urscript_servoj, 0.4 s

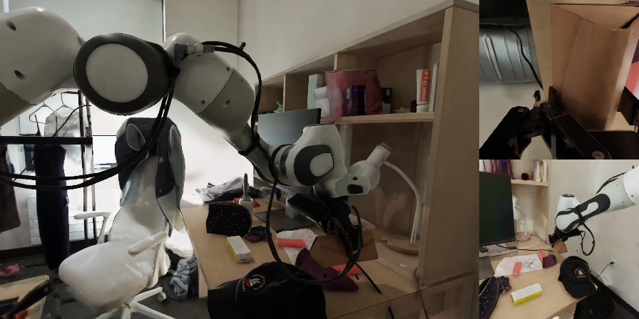R joints -14 55 7 -70 -15 139 18, 804 -145 113, 22 -11 -97, 31 95 -4, 64. Camera 243 -501 432, 54 83 -12, 84 -54 1
servoj([-0.2519, 0.9610, 0.1272, -1.2245, -0.2604, 2.4290, 0.3130])
rq_move(71)

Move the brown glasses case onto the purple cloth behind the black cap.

servoj([-0.2728, 1.1826, 0.1614, -0.9590, -0.2306, 2.3721, 0.2271])
rq_move(186)
